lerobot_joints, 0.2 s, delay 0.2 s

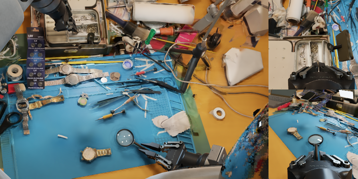R joints -60 25 -30 119 31 -1 4, 285 -46 13, 46 72 -52, 84 -54 0, 15. L joints -4 -50 35 -73 -5 25 66, 614 138 101, 20 -41 -89, -98 -5 -19, 5. Camera -7 201 947, 44 -22 -87, -10 -97 20
{"right_j1.pos": -59.8, "right_j2.pos": 24.6, "right_j3.pos": -30.3, "right_j4.pos": 119.3, "right_j5.pos": 31.4, "right_j6.pos": -1.4, "right_j7.pos": 3.7, "right_grip.pos": 15, "left_j1.pos": -4.3, "left_j2.pos": -50.4, "left_j3.pos": 35.1, "left_j4.pos": -73.0, "left_j5.pos": -5.2, "left_j6.pos": 25.1, "left_j7.pos": 66.3, "left_grip.pos": 5}

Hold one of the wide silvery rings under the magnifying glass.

{"right_j1.pos": -59.8, "right_j2.pos": 24.6, "right_j3.pos": -30.3, "right_j4.pos": 119.3, "right_j5.pos": 31.4, "right_j6.pos": -1.3, "right_j7.pos": 3.7, "right_grip.pos": 33, "left_j1.pos": -4.5, "left_j2.pos": -50.3, "left_j3.pos": 35.0, "left_j4.pos": -73.1, "left_j5.pos": -5.1, "left_j6.pos": 25.2, "left_j7.pos": 66.5, "left_grip.pos": 19}
